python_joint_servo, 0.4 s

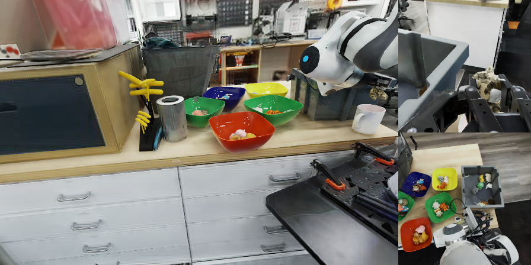R joints -6 -4 4 -165 -81 107 -21, 275 -241 179, -8 -94 -32, -100 8 1, 31. Camera -98 578 398, 82 -33 -47, -41 -91 -7
arm.servo_j([-0.112, -0.061, 0.062, -2.873, -1.419, 1.867, -0.375])
arm.gripper.move(0.031)

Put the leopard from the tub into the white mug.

arm.servo_j([-0.103, -0.050, 0.072, -2.894, -1.450, 1.873, -0.336])
arm.gripper.move(0.000)
